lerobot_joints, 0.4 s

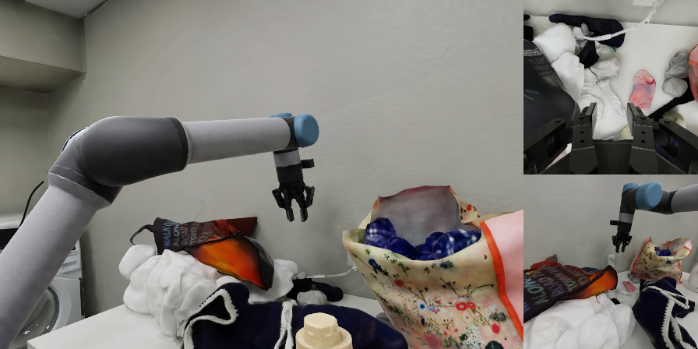R joints -183 -55 49 -94 -90 -13, 780 100 309, 17 0 -98, 17 -99 3, 35. Camera 31 -507 444, 71 71 -1, 70 -71 -6
{"j1.pos": -182.6, "j2.pos": -55.1, "j3.pos": 48.8, "j4.pos": -93.8, "j5.pos": -89.7, "j6.pos": -12.5, "grip.pos": 42}

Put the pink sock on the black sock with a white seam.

{"j1.pos": -182.8, "j2.pos": -48.9, "j3.pos": 59.3, "j4.pos": -113.9, "j5.pos": -98.1, "j6.pos": -7.4, "grip.pos": 41}
